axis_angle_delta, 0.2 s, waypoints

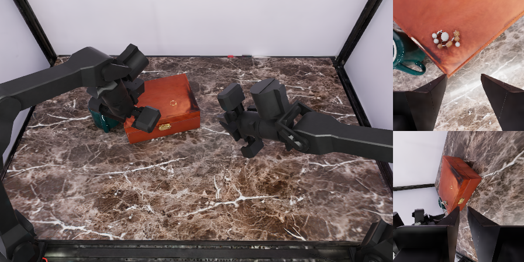R 307 -60 167, 55 62 -56, -37 -42 -83, 11. L 328 186 116, 15 -6 -99, -40 -92 -1, 52. Camera -121 0 721, 58 1 -82, 2 -100 0

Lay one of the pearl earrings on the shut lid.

right position: 0.0 0.0 0.0; rotation: -0.45 0.09 0.89 0.1; gripper: 1.2
left position: -5.4 0.6 -2.0; rotation: 0.24 0.48 -0.84 5.9; gripper: 5.2
